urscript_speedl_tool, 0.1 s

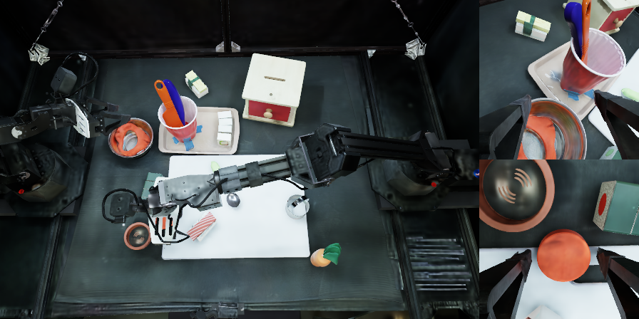R -187 820 197, -25 97 1, -2 -1 100, 60. L -294 701 436, 75 45 48, 65 -37 -66, 60. Camera 843, 0 91 40, 100 0 0

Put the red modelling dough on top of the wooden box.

speedl(in_tool([0.000, 0.000, 0.000, -0.01, 0.02, -0.01]), a=5) # right
rq_move(8) # right
speedl(in_tool([0.000, 0.000, 0.000, 0.00, 0.00, 0.00]), a=5) # left
rq_move(0) # left
